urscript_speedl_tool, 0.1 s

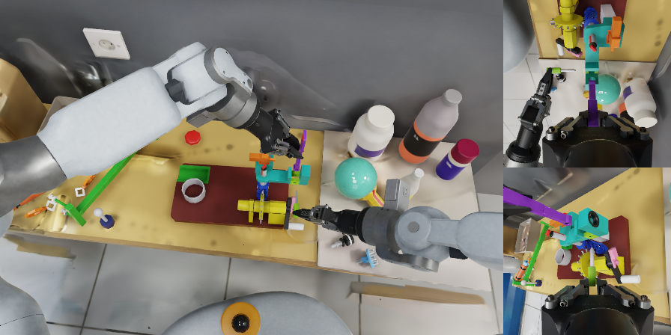R 104 837 318, -66 66 37, 70 72 -3, 12. L 101 721 409, 63 77 -3, 8 -2 100, 16. Camera 991, 0 89 46, 100 0 0

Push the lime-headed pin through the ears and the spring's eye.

speedl(in_tool([0.019, -0.011, 0.017, 0.03, 0.04, 0.03]), a=5) # right
rq_move(255) # right
speedl(in_tool([0.000, 0.000, 0.000, 0.00, 0.00, 0.00]), a=5) # left
rq_move(255) # left
